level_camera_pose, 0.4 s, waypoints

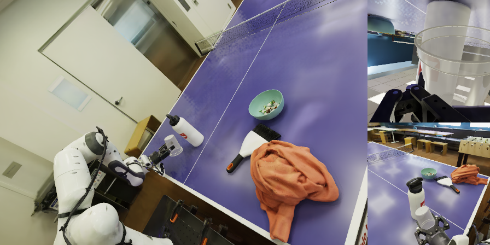R -640 600 907, 91 17 37, -40 16 90, 77. Camera 718, -41 45 79, 74 68 0
R340650477591517537460516590077

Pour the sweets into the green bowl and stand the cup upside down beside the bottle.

R340652495590524535461510592036
